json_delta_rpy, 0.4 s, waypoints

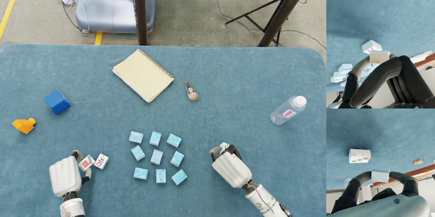R 389 -228 67, 74 -23 -64, 46 86 22, 33, tips 19 99 119, 11 130 138, -7 84 84, -21 83 75, -38 86 70. L 358 246 60, 52 -47 -71, 82 49 28, 32, tips 20 91 122, 39 123 141, 37 80 84, 47 79 68, 61 80 57. Camera 221 10 872, 38 -3 -92, -3 -100 2

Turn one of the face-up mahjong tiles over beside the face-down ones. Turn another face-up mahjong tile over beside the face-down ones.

{"right": {"position": {"x": 5.7, "y": 24.9, "z": 0.0}, "rotation": {"roll": 21.1, "pitch": 14.6, "yaw": -4.8}, "grip": 0.15, "thumb": {"thumb_x": 0.0, "thumb_y": -0.3, "thumb_z": 0.5}, "index": {"index_x": 0.0, "index_y": -0.1, "index_z": 0.0}}, "left": {"position": {"x": -5.7, "y": -24.9, "z": 5.0}, "rotation": {"roll": 22.8, "pitch": 3.2, "yaw": -21.8}, "grip": 0.18, "thumb": {"thumb_x": 0.0, "thumb_y": 0.0, "thumb_z": 0.1}, "index": {"index_x": 0.0, "index_y": -0.1, "index_z": 0.0}}}
